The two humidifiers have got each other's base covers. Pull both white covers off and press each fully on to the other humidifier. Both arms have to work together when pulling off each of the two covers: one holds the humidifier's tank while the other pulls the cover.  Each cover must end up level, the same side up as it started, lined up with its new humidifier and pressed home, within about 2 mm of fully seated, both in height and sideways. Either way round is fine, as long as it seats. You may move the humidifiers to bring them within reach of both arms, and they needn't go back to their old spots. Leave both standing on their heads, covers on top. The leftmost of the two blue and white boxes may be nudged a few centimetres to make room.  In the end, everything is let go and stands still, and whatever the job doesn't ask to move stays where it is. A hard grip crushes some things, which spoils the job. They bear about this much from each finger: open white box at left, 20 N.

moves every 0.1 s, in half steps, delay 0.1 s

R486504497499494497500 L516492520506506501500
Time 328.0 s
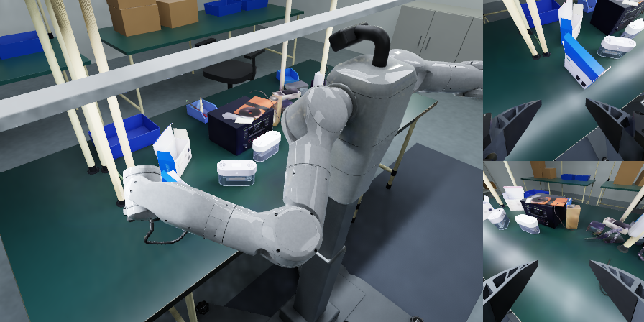C538 R633668579422558525531500595090e692600491 L443667407487583554597501522090e527621349

R470506493498486495500 L535486541514510503500
R443512488498476492500 L560480573523518503500
R427516484497468489500 L578476596528524503500e533502493
R411520479497462489500 L585480612527526501500e524494493
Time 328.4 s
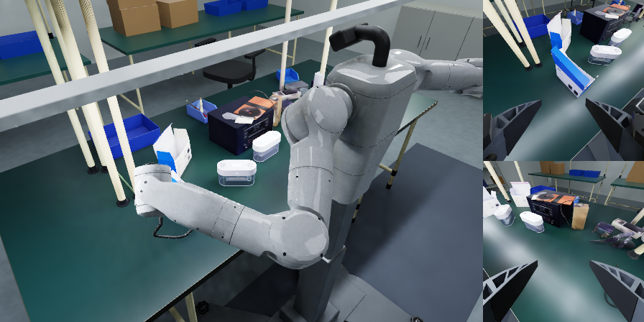C538 R626670578423561515519500598090e690599497 L451664418491576565599501513090e530624349

R404520480499460488500 L590492607521526500500
R400522483500458491500 L584496613519528499500
R398520486501458494500 L582496619517528498500
R402522493499462497500 L578502621513528498500
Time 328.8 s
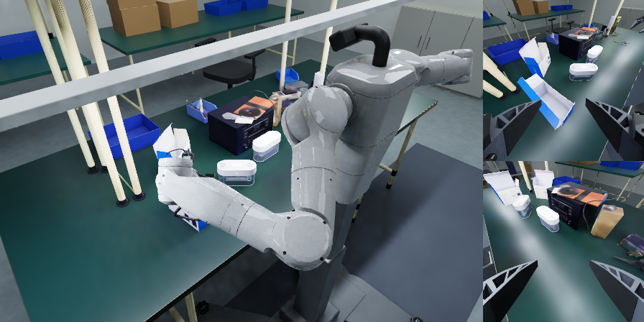C538 R607674574426567494492500600090e684597513 L468662440504565576600500494090e532625350

R403522495499464502500 L577506623510528499500e452508517
R406526502497466510500 L574512624506528501500
R406530506494470515500 L572518623504528502500
R417546498492474514500 L570520624500526500500
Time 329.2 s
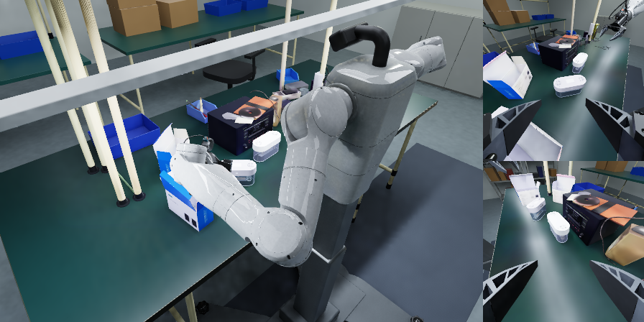C538 R586677574425562475468499595090e669595532 L483664465519561577597500476090e522628354

R421558487491476516500 L567522625497526501500
R431570472492482511500 L565524624498528504500
R438574464494484508500 L563522624498526504500
R442572455495486509500 L560522625497524505500
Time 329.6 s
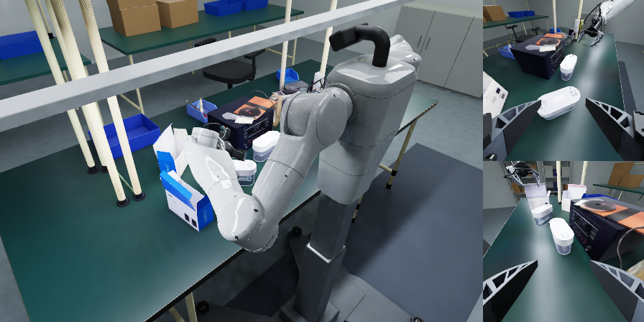C538 R571688571424551461454500589090e647599545 L497671488532563571591499460090e505631368

R444572452495488509500 L561520631500524504500
R454568450494490506500 L566520631500524504500
R459564453495490504500 L570524628498522504500
R469548465498494504500 L572526627498522504500
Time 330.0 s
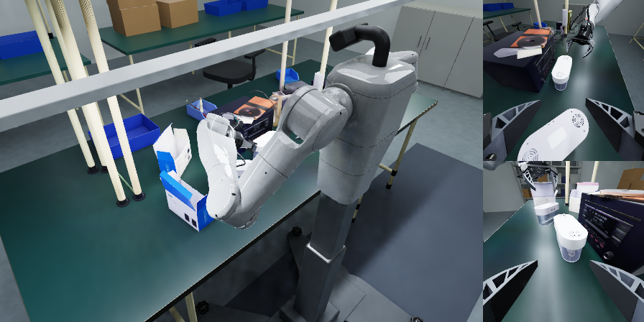C538 R560701561424546453447500585090e634610547 L509679512541566563584500446090e498640393

R477534474498496504500 L573530626498522504500
R491516488 L573532621495522504500
R496506495 L574534617494520506500
L561524594497516505500
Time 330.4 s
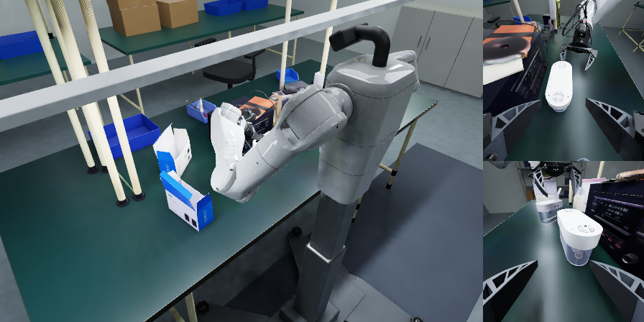C538 R557707557425544451445500584090e629616546 L523687535547570554575500434090e499644419

Re514508496 L549516569498512504500
Re514508496 L524508536499506502500
R498496504 L511500513
hold
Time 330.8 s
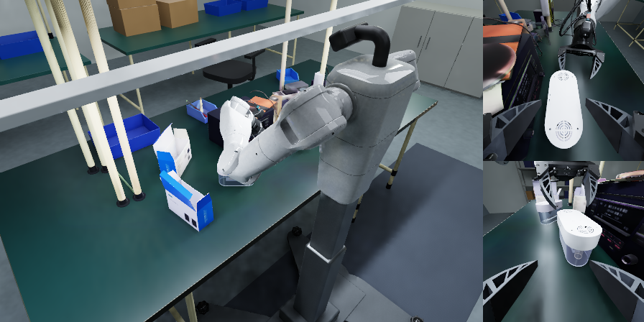C538 R557707557424543451445500584090e630617546 L530690546549572550571500430090e502643434

hold
hold
hold
hold
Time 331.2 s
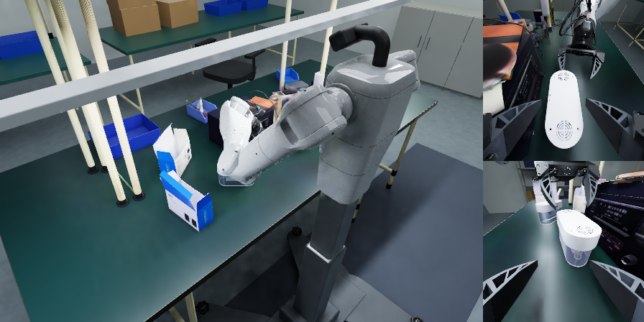C538 R556707557425543451445500584090e630617546 L530690546549572550571501430090e502643435

hold
hold
L508514506
L515528510
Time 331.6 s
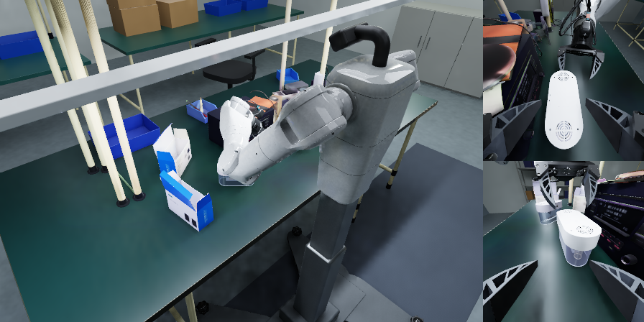C538 R557707557425543451445500584090e631617545 L531691547549572550571501429090e503643435

L518536512
L518540512
L517538511
L515536510
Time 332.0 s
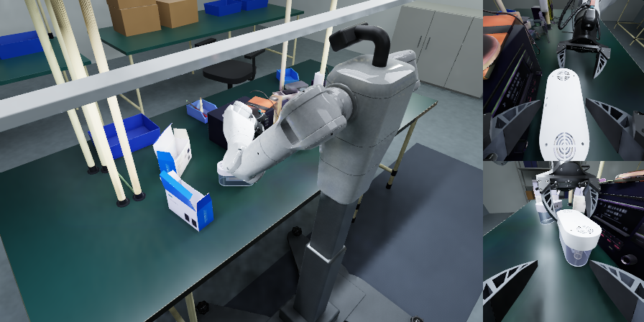C538 R557707557425543451445500584090e631617545 L534697549549572550571501429090e506644438

L508522506498500499466
L504508502498500499466
L500500500500500500479
L500498500500500500487
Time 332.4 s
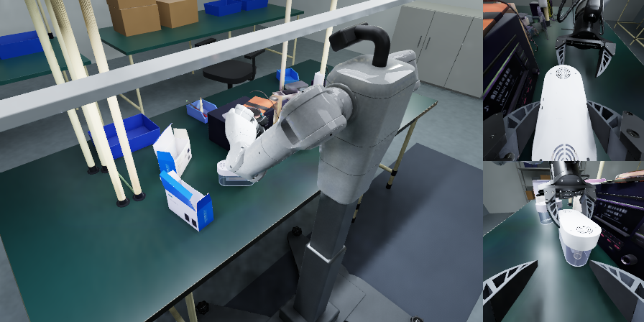C538 R557707557425543451445500584090e631617545 L535701550549572549571500429070e507644439

L500498500500500500487
L500498500500500500487
L507498490500512500490
L516498479500524500490
R483508489 L513500475499528502490
R467516478 L511500476499528502490
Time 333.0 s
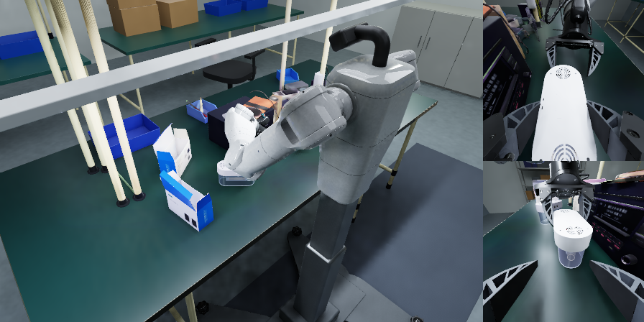C538 R556707557424544451446500584090e630617545 L538701547555572543562500421070e507643441

R454520466 L502500488500516500490
R456520467
R458518468500498500495
R462516470501498498495
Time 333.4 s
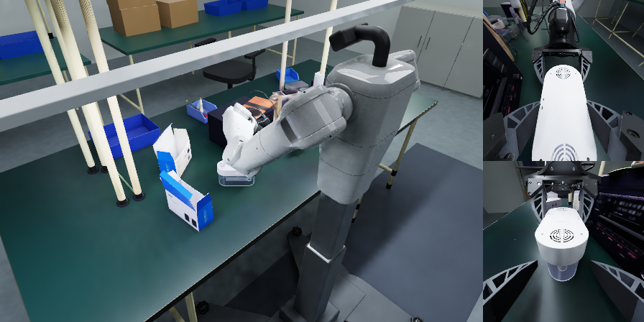C538 R548711552424544451446500584089e627619545 L539701545559572537554500416070e505641442

R476510481498498499460e496512495
R490502493500498500462e503510495
R498500504502502501476
R499498502500502500487
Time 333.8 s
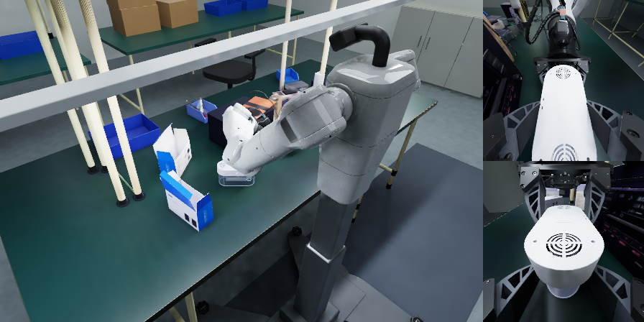C538 R544713549425544450445500583061e625621544 L539701545559572537554500416070e505641442

R499498502500500500487
R499500502500500500487
L499494502
L500486500
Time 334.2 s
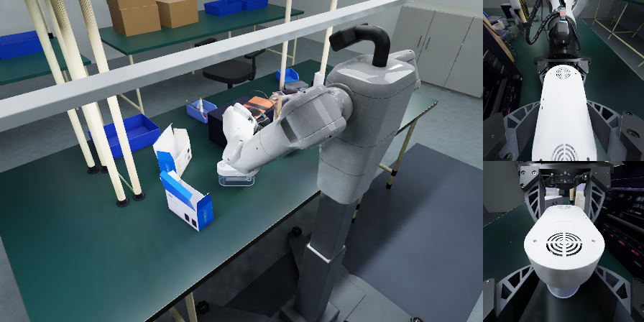C538 R544712549425544450445500583062e625620544 L539700545559572537554500416070e505641442

L500472500
L498462499
L496458498
L496456498
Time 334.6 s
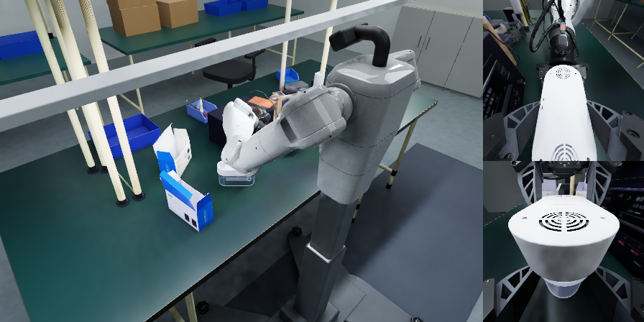C538 R544713549425544451445500583062e625620544 L539695545559572537554500416070e504640442

L496472498
L496490498
L497502496
L497502496
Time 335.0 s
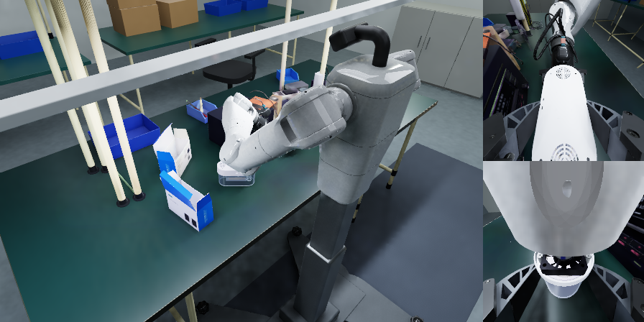C538 R544713549425544451445500583062e625620544 L539690545559572538554500416070e503640442

L497504496
L497504496
L497502496
hold
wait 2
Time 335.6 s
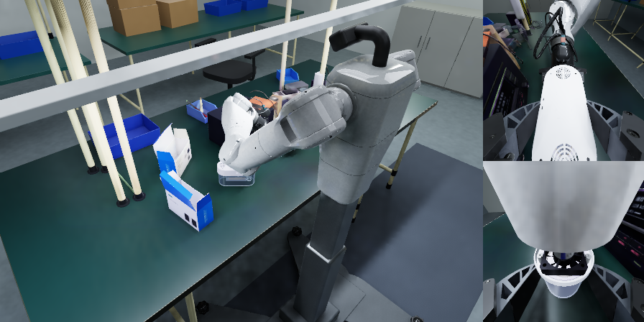C538 R544713549425544451445500583062e625620544 L539690545559572538554500416070e503640441

hold
R500500500500500500530 L505494478503494499490
R500500500500500500530 L510488456504490497490
R505474503500500500522 L514488415504482493490
R511448506500500500505 L515490388504474493490
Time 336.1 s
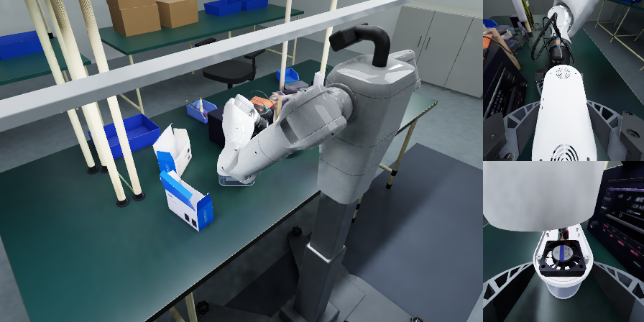C538 R544712549425544450445500583088e626619545 L540687539557570542559501419070e503643431

R504418505500506500500 L510514367502464496490
R496402495501512498500 L506530362498458499490
R468388471501524498500 L499562368490452501490
R447386451502536496500 L489582381486448504490
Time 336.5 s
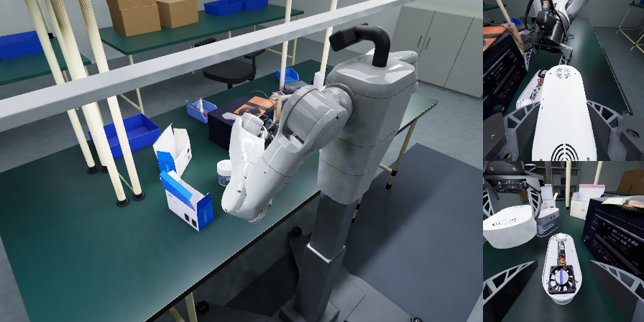C538 R543696549422546457452500588090e637608547 L540689516544569558578502438070e508650400

R431396422501534494500 L486586379487450502490
R423408411503532490500 L486576374491452500490
R413444396505524487500 L485564367495454497490
R410476384504516484500 L489554365496458495490
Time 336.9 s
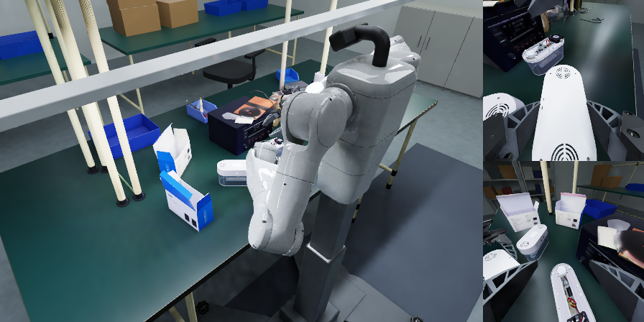C538 R529679537417553481477500597090e645599546 L535703495519572567595503469070e525647373

R414514377502510476500 L493548387496470495490
R416532378502510471500 L498544415497480496490e559452445
R418546381504512468500 L498542453498488499490e537480477
R419550384503514465500 L501544478498494499490
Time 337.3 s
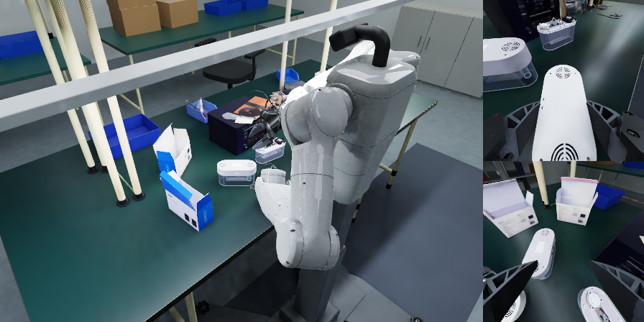C538 R512683516427568493491500600090e624602549 L533711476508572569599501488070e538637357

R436540409502510471500e368550467 L500524496500498500521
R451528431501508480500e404542464 L500508500500498500521
R476516469500506491500 L500500504500500500515
R490502485
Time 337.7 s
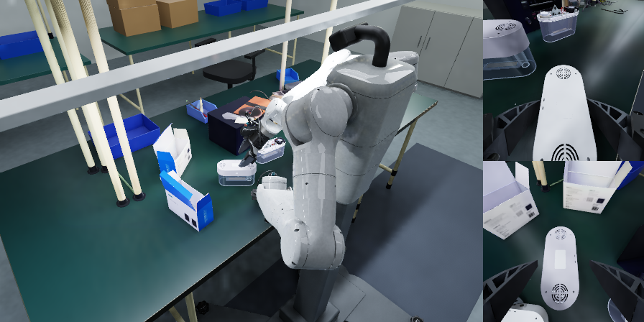C538 R501691500441581500499500600090e600611545 L533716474507572569599501490089e540637356

hold
hold
hold
L499482493
L499462486
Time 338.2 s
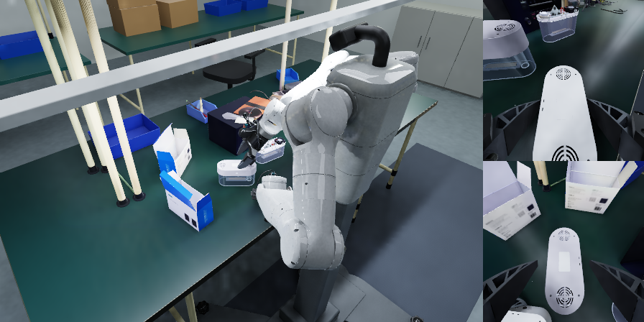C538 R501691500441581499499500600090e598611544 L533715475507572569599501489089e539636356

L478446486507502499500
L461440488514504499500
L421448494527506496500
L395458500537510495500
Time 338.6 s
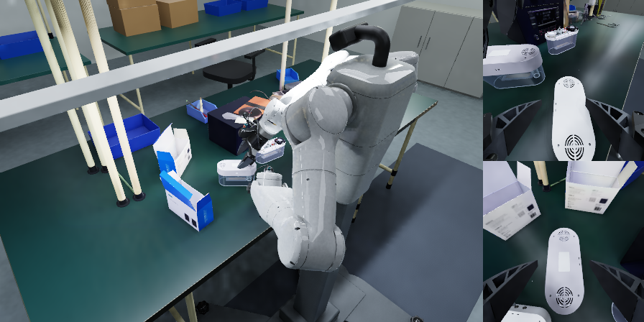C538 R501691500441581500499500600090e598611544 L527704474510565575599500487089e537631353

L378504498538508498500
L383534503536508497500
L410544504524504497500
L433534507516502500500
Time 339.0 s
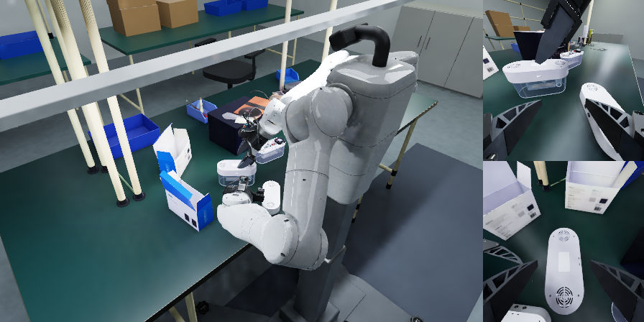C538 R501691500441581500499500600090e598611544 L507704474518543589598500480089e530634356

L471516507510502499500
L486504504
L498498504
hold
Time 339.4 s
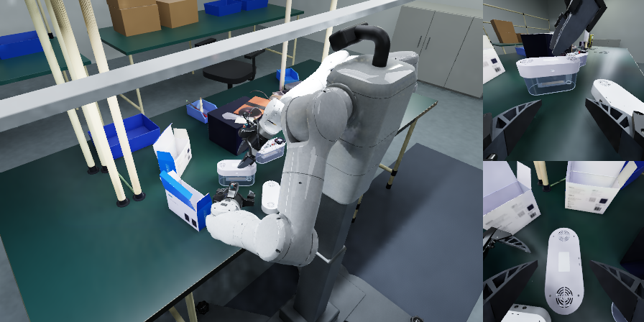C538 R501691500441581500499500600090e598611544 L501707474519538591598500479089e527638360

hold
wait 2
R493520501
R485542503
R484554500
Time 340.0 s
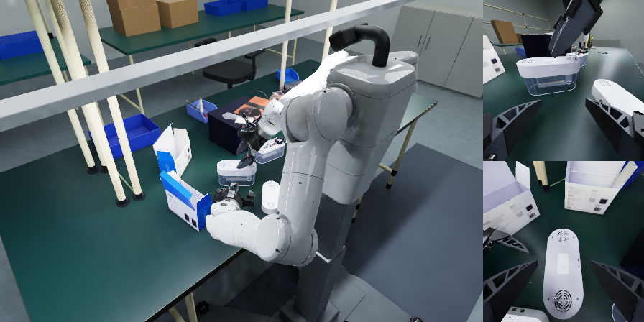C538 R499693500441580500499500600090e597612543 L501707475519537591598500479089e527638361

R483552498
R491532495498500499467
R498512495498500499467
R499502497500500500479
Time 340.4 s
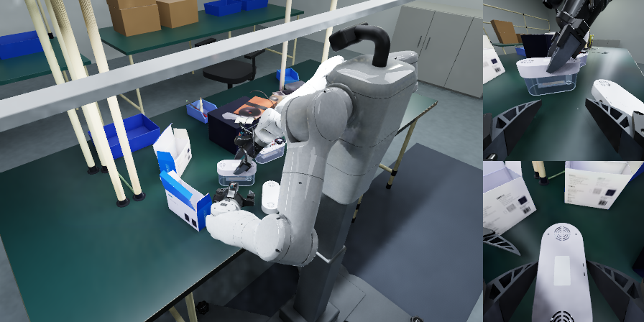C538 R497700500441581499499500600070e594616541 L501707475519537591598500479089e527638361

R501502498500502500487
R501502498500500500487
R502502496500500500487
hold
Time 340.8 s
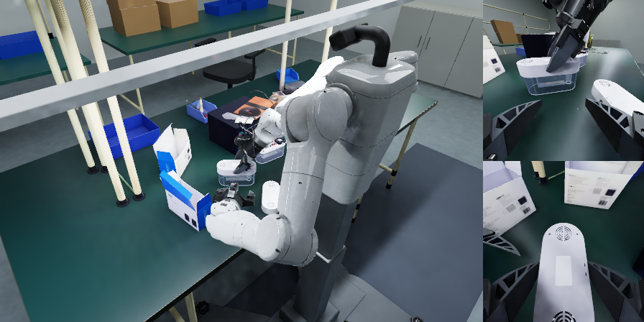C538 R497700500441581500500500600070e594616541 L501707475519537591598500479089e527638361

hold
hold
hold
R504500497500488500490
R506498497500474500490
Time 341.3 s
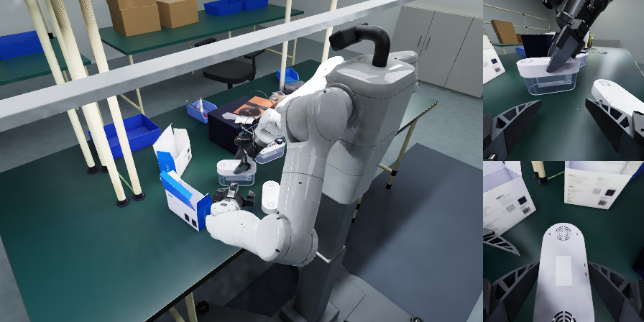C538 R497700500441581499498500600070e594615541 L501707475519537591598500479089e527638361

R509500500501466498490
R507500508503464499490
R508500511503464499490
R508500511503464499490
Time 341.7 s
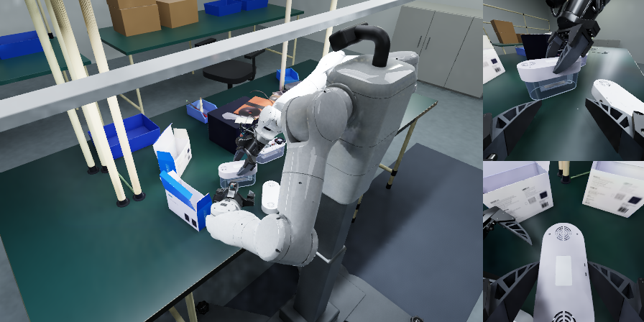C538 R498700497443581483473501596070e595610543 L501707475519537591598500479089e527638361

R508500511502464501490
R508500506502462501490
R506500506503462499490
R505500507503462499490
